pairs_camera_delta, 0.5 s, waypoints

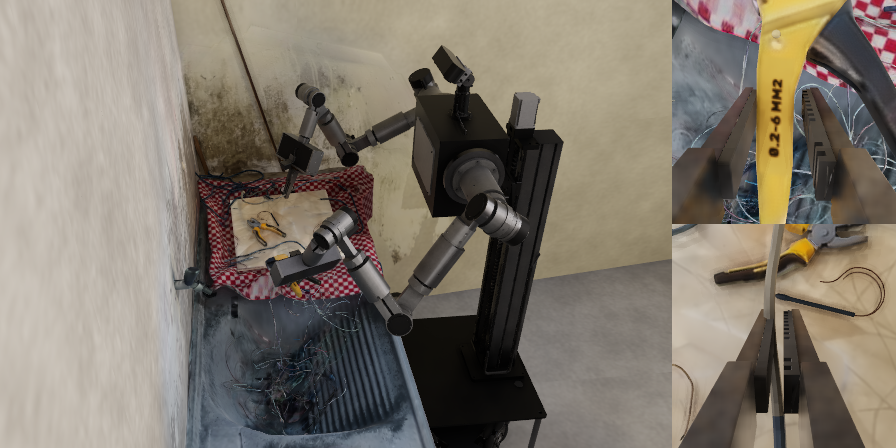R -155 -94 2022, -32 90 29, -63 -43 65, 5. L -110 152 1695, -27 39 88, 88 -26 39, 21. Camera 1202, 0 -83 -56

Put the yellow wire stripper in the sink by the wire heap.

R: grip=-5 | L: position x=-13 y=+103 z=-100 rotation rx=-1.7 ry=-6.4 rz=-5.6 grip=-21
